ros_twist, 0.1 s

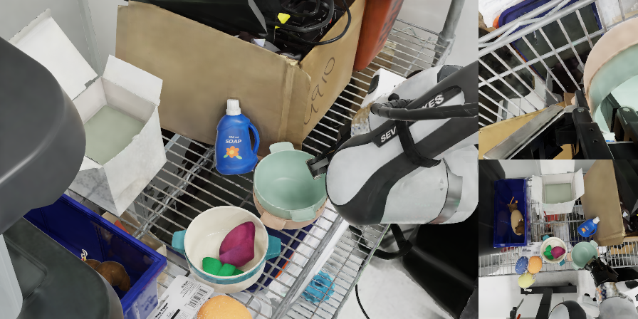R 631 -255 74, 50 -9 -86, 34 93 10, 20. Camera 352 328 872, 38 -50 -78, -80 -60 0

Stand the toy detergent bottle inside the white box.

twist: {linear: {x: -0.002, y: -0.002, z: 0.021}, angular: {x: 0.00, y: 0.00, z: 0.00}}
gripper: {position: 0.020}
